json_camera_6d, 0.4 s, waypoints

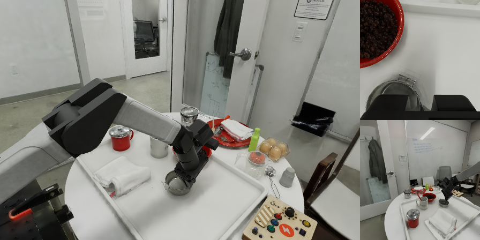R 30 223 708, 25 63 73, 75 35 -56, 6. Camera 590, 4 -87 -49
{"arm": {"position": [0.030, 0.223, 0.708], "rotation": [0.611, -0.691, 0.385, 0.750, 0.349, -0.563], "gripper": 0.006}}

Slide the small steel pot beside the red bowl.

{"arm": {"position": [0.055, 0.230, 0.700], "rotation": [0.481, -0.725, 0.493, 0.861, 0.287, -0.419], "gripper": 0.000}}
